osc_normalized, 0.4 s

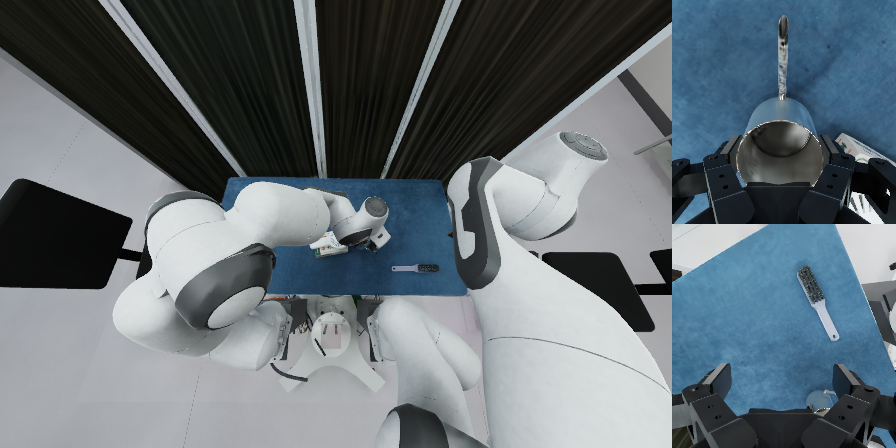R 319 -396 331, -1 1 -100, -89 46 1, 85. L 335 -137 70, -1 -1 -100, -68 74 0, 63. Camera 99 -22 884, 35 0 -94, 2 -100 0

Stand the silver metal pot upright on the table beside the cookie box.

[0.000, 0.000, 0.000, 0.000, 0.000, 0.000, -1.00, 0.001, 0.002, -0.035, 0.004, 0.006, -0.003, -1.00]
